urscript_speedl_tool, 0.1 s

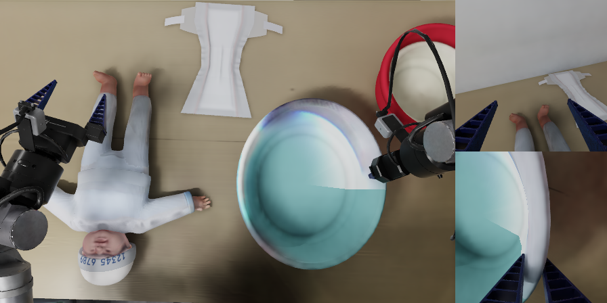R 342 870 73, -20 98 -6, 92 21 32, 24. L -302 713 224, 27 24 93, 96 1 -28, 103. Camera 970, -1 99 14, 100 1 0

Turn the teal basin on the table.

speedl(in_tool([0.000, 0.000, 0.000, 0.00, 0.00, 0.00]), a=5) # right
rq_move(255) # right
speedl(in_tool([0.000, 0.000, 0.000, 0.00, 0.00, 0.00]), a=5) # left
rq_move(0) # left
